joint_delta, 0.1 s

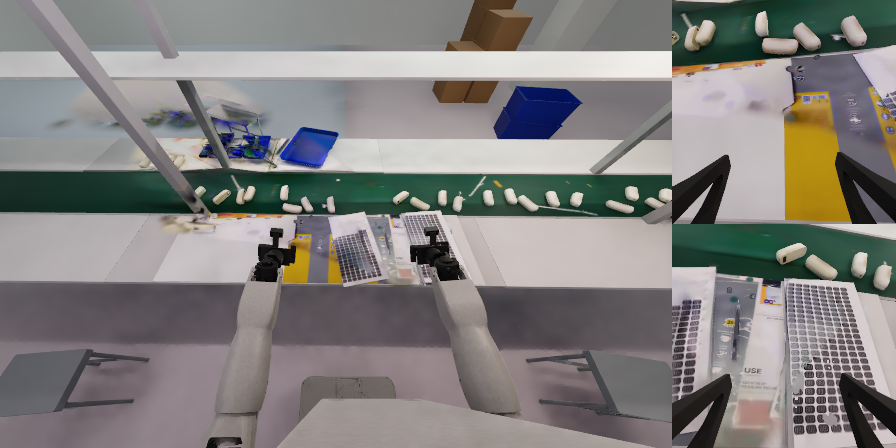R joints 6 -9 1 97 -1 -40 0, 593 -286 188, 78 -7 -62, 3 -99 14, 89. L joints -6 8 0 -97 0 39 1, 592 284 182, 78 6 -62, -2 -99 -12, 89. Torso joints -100. Base. Camera 162 59 918, 60 0 -80, 0 -100 0

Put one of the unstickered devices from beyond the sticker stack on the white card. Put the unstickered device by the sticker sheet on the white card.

R500500500500500500500501 B509498504
